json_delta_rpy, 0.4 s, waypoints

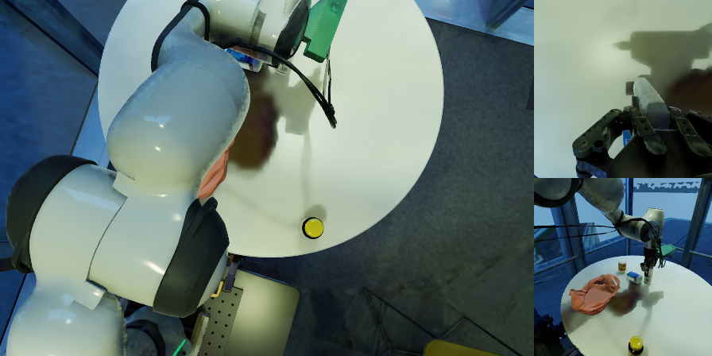R 715 -98 106, 2 -1 -100, -100 7 -2, 32. Camera 315 -186 921, 14 4 -99, 30 -95 0

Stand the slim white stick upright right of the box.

{"arm": {"position": {"x": 14.1, "y": 3.8, "z": -24.5}, "rotation": {"roll": 0.8, "pitch": 1.6, "yaw": 3.4}, "grip": 0.14}}
